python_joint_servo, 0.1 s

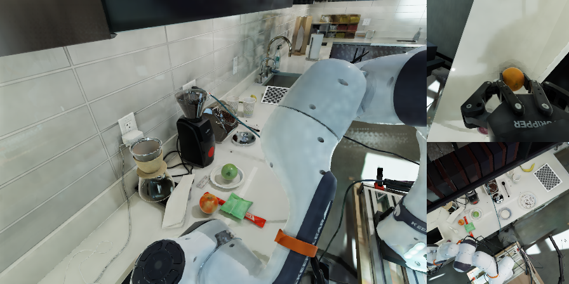R joints 22 48 29 -93 -30 134 125, 475 495 23, 0 0 -100, 89 47 0, 46. Camera 348 574 640, 39 -74 -55, -90 -44 -3
arm.servo_j([0.377, 0.845, 0.500, -1.622, -0.519, 2.335, 2.181])
arm.gripper.move(0.046)

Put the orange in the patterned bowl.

arm.servo_j([0.374, 0.837, 0.504, -1.625, -0.515, 2.329, 2.179])
arm.gripper.move(0.038)
